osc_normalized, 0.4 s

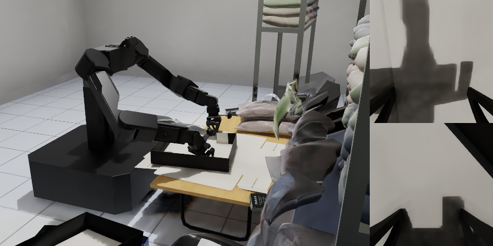R 520 -78 16, 27 50 -82, 88 -48 0, 79. L 471 238 24, 16 -17 -97, 14 -97 19, 99. Camera 1005 -1658 793, -33 88 -34, 94 35 0

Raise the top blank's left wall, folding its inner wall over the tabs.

[0.000, 0.000, 0.000, 0.000, 0.000, 0.000, -0.61, -0.005, -0.071, 0.096, -0.011, 0.011, 0.002, -1.00]
